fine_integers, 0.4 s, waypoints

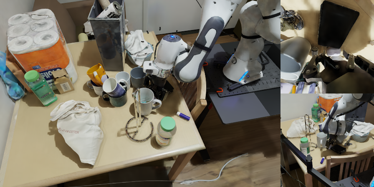R 532 95 21, 22 13 -97, -49 87 0, 75. Camera 692 619 802, -11 -58 -81, -98 19 -1
53172,9502,2143,-7368,27981,997,7529

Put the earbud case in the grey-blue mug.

53558,9621,1342,-7157,28053,982,7593
